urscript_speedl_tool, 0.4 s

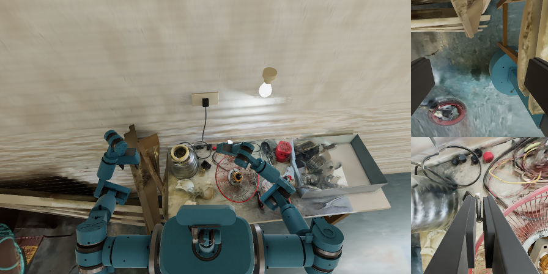R 86 1194 711, -31 85 42, 94 35 -2, 5. L -421 1192 620, 2 100 1, 100 -2 -1, 72. Camera 1405, -1 83 56, 100 1 0

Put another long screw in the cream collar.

speedl(in_tool([-0.030, -0.271, 0.072, 0.37, 0.12, -0.78]), a=5) # right
rq_move(245) # right
speedl(in_tool([0.000, 0.000, 0.000, 0.00, 0.00, 0.00]), a=5) # left
rq_move(0) # left
